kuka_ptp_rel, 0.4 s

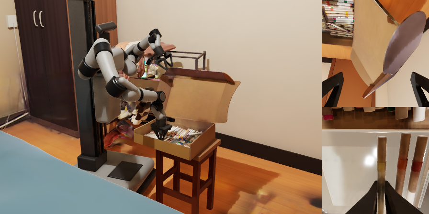R joints -50 33 -79 -106 34 69 -14, 338 -69 21, 0 3 -100, 96 -28 -1, 9. L joints 51 83 117 -136 26 -67 -92, 279 236 358, 57 -3 -82, 4 100 -1, 89. Camera 894 -1666 829, -31 89 -34, 94 33 0

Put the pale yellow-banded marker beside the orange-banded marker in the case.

R: PTP_REL {A1 -1.29, A2 -0.52, A3 -0.30, A4 1.65, A5 -0.25, A6 -1.15, A7 -1.51}
R: GRIP(0.0)
